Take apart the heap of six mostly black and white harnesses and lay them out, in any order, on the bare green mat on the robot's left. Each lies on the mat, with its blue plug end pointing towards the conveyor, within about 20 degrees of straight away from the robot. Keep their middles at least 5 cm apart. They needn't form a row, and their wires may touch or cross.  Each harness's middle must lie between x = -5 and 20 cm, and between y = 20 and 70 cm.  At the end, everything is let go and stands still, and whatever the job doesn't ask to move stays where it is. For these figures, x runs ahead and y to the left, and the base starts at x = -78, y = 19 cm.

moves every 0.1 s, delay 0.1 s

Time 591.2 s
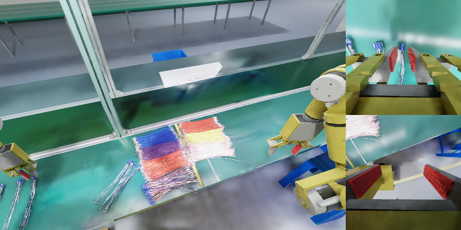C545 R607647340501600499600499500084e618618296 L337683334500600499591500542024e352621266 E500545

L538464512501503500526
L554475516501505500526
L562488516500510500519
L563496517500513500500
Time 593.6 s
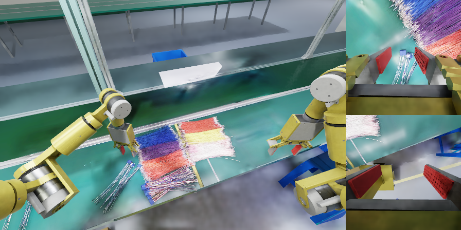C545 R607647339501600499600499500084e618618296 L445679360500600499597500477050e402612302 E500545

hold
L499507501500499500495
L499514503500499500495
L500517503500499500492
L500517502500500500492
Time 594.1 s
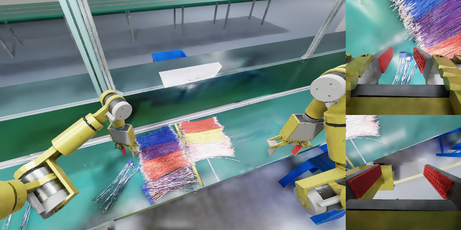C545 R607647339501600499600499500084e618618296 L445682361500600500598500479044e402613302 E500545

L499518501500500500492
L499517501500499500492e495500500
L499513496500500500492e492501500
L497509493500500501493
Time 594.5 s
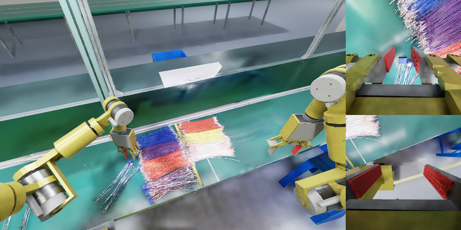C545 R607647339501600499600499500084e618618296 L445689361500600500598500479032e401614301 E500545

L497505491
L498502489
L498501490
L498501492
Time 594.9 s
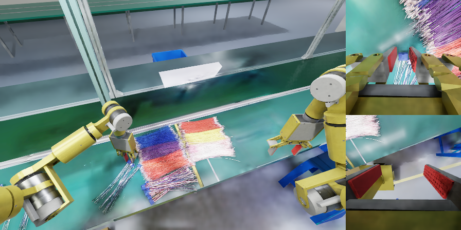C545 R607647340501600499600499500084e618618296 L444691358500600500598500479026e399616299 E500545

L498500494
L499500494
L500501497500500500495
L500501499500500500495
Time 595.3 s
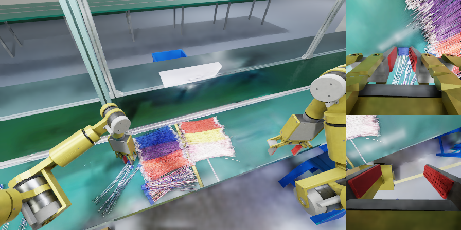C545 R607647340501600499600499500084e618618296 L443691355500600500598500479026e398618298 E500545

L500500500500500500495
L500500500500500500492
L500500500500500500495
L500500500500500500492
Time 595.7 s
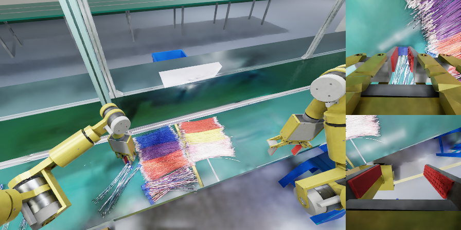C545 R607647340501600499600499500084e618618296 L443691355500600500598500479019e398618297 E500545

L500500500500500500495
L500500500500500500495
L500500500500500500506
hold
